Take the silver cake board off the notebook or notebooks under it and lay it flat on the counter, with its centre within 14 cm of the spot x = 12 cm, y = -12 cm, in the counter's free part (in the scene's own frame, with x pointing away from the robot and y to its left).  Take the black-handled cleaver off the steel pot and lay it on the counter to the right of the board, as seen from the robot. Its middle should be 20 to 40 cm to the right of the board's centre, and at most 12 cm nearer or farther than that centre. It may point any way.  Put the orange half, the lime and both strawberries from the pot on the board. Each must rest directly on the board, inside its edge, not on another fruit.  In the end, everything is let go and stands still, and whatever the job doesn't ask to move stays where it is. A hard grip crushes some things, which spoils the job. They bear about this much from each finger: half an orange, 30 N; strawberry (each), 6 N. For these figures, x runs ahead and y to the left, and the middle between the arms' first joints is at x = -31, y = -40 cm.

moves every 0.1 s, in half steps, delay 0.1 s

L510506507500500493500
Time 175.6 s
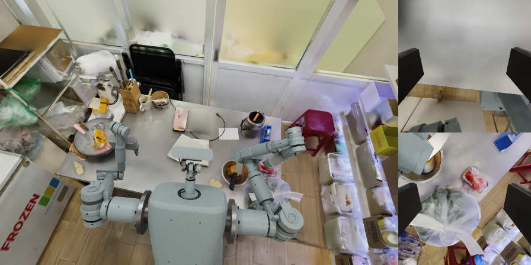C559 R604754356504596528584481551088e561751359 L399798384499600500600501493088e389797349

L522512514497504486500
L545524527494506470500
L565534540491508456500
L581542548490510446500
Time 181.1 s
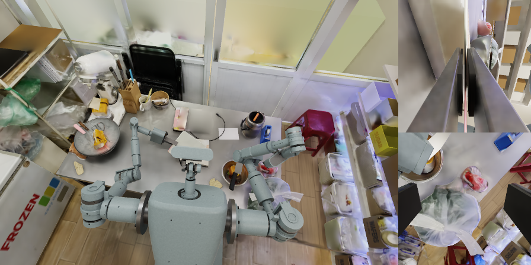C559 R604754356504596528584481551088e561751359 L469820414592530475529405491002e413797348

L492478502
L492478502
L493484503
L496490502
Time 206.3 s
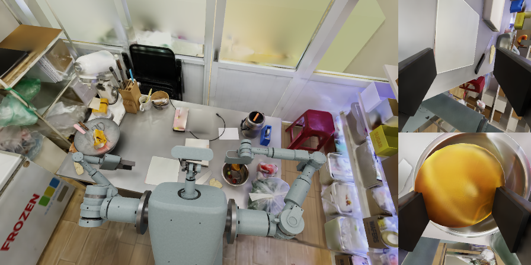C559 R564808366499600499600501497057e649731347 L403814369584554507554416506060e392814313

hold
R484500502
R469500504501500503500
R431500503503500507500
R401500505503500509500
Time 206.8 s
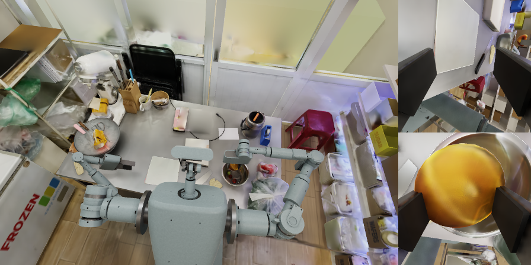C559 R557807367497600500600503496057e643732350 L403814369584554507554416506060e392814313

R380500505502498511500e417530546
R367500506504498512500e406534546
R364502504503498514500
R364502504503500514500
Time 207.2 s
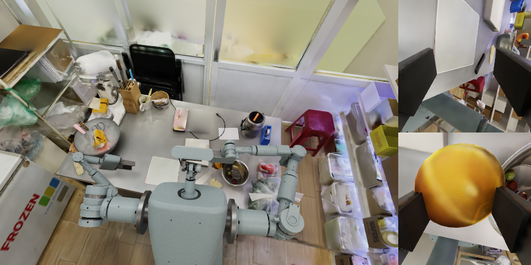C559 R529808369488599503599513497057e625736359 L403814369584554507554416506060e392814313

R366506503504500512500
R366510503504498512500
R365518505504498512500
R371526504504500512500
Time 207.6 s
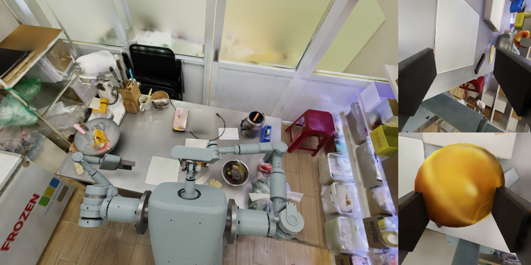C559 R500809371478597506597523498057e605740364 L403814369584554507554416506060e392814313

R369532503504500512500e403532501
R372534502504498512500
R370534501504498512500
R372534502504500512500
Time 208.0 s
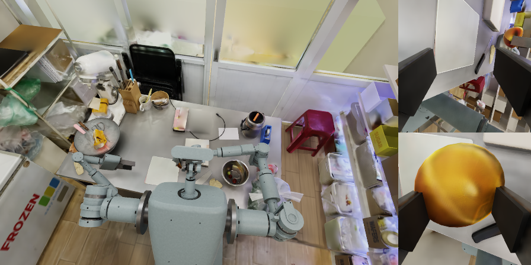C559 R472816373468594510595532499057e585745364 L403814369584554507554416506060e392814313

R384538503504500512500e412504488
R396544501503500509500e421500486
R423556505
R442564505
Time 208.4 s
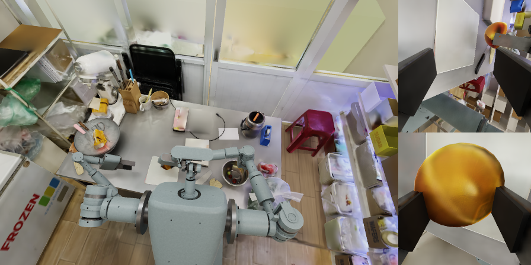C559 R449825374461591512592540499057e568747361 L403814369584554507554416506060e392814313

R464552500
R482540505e476490496
R489530502e483480501
R494524506
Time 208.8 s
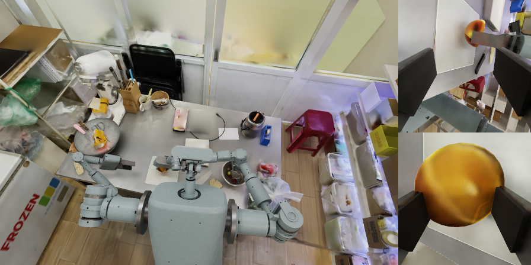C559 R444836375462592512592539499057e561750358 L403814369584554507554416506060e392814313

R494512501
R498504499
hold
hold
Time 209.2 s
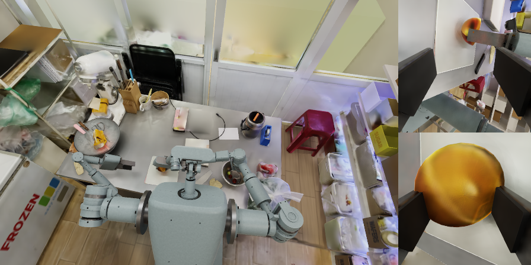C559 R443836375462592512592539499057e559749358 L403814369584554507554416506060e392814313

hold
R500500500500500500520
R500500500500500500520
R500500500500500500506
hold
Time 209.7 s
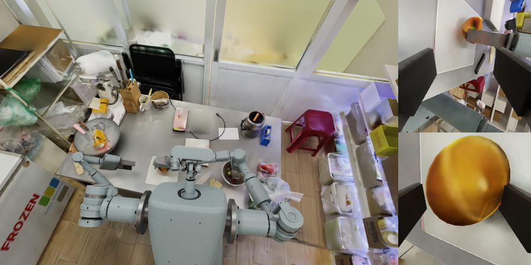C559 R443836375462592512592539499077e559749358 L403814369584554507554416506060e392814313

hold
hold
R506486499
R512472496
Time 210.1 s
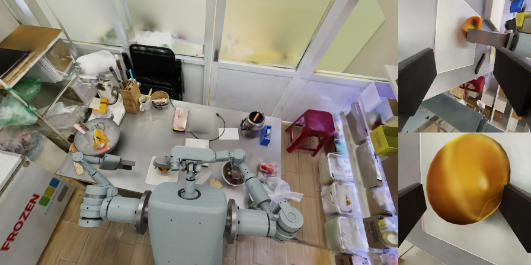C559 R443836374461591512592539499077e561748359 L403814369584554507554416506060e392814313

R529452493
R546440492
R576444490497496493500e565452528
R601452492496494488500e572448525
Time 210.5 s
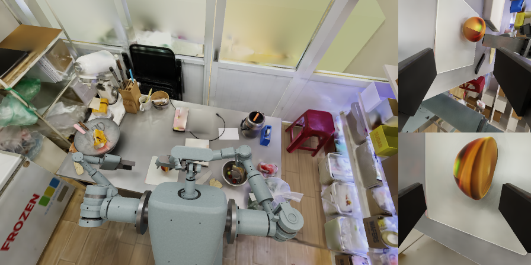C559 R454825372463592510593537500077e570742363 L403814369584554507554416506060e392814313

R614460493497496486500
R623464495495496485500
R623464492495494485500
R624464490495494485500
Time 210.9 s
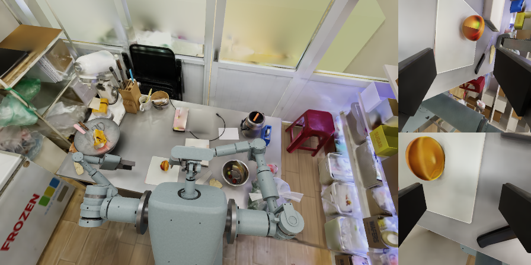C559 R480817370474596505597526503077e587733366 L403814369584554507554416506060e392814313

R627470492495496485500
R628472491497496486500
R628482491496496488500e597494487
R628490491495496490500e601504480
